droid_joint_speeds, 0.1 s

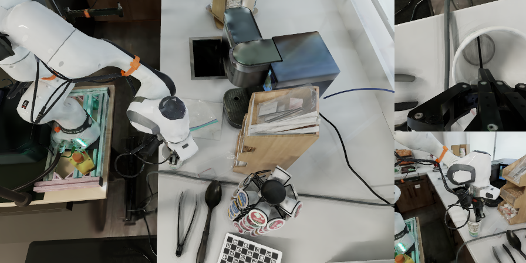R joints -24 -4 -3 -137 -1 133 -11, 432 -216 103, -1 0 -100, 26 97 0, 2. Camera 473 -572 1002, 4 45 -89, 100 -8 0

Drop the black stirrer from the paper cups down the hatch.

[0.01, -0.18, 0.00, 0.16, -0.01, -0.35, 0.01, 1.00]
